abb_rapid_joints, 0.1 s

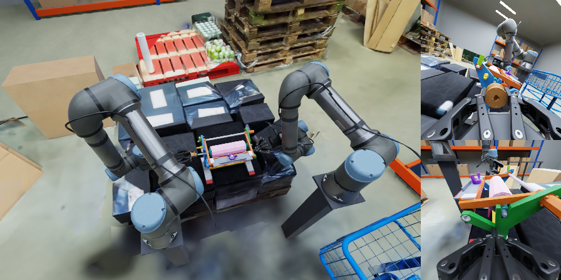R joints -66 -161 -130 54 142 -50, 367 -150 116, 0 86 -50, 100 0 0, 0. L joints -60 -147 -122 -86 30 -207, 387 202 160, 0 -100 -1, -93 0 38, 47. Camera -264 245 1146, 59 -12 -79, -22 -98 -1
T_ROB_R: MoveAbsJ [-65.9,-161.0,-130.1,53.9,141.7,-50.1], vmax, fine, tool0;
T_ROB_R: g_MoveTo 0.0;
T_ROB_L: MoveAbsJ [-59.9,-146.7,-122.4,-86.2,30.0,-206.7], vmax, fine, tool0;
T_ROB_L: g_MoveTo 46.6;

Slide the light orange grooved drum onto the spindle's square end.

T_ROB_L: MoveAbsJ [-60.2,-146.7,-122.6,-86.0,29.6,-206.8], vmax, fine, tool0;
T_ROB_L: g_MoveTo 6.7;
